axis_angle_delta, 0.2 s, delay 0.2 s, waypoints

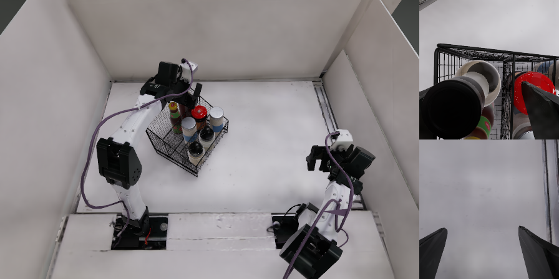R 228 -388 133, 83 2 -56, 2 -100 0, 91. L 469 130 211, 65 -37 -66, -51 -86 -2, 92. Camera -147 33 940, 49 0 -87, -1 -100 -1

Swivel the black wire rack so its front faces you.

right position: 0.0 0.0 0.0; rotation: 0.26 0.10 0.96 0.4
left position: -3.1 -8.2 0.3; rotation: -0.35 0.18 -0.92 13.2
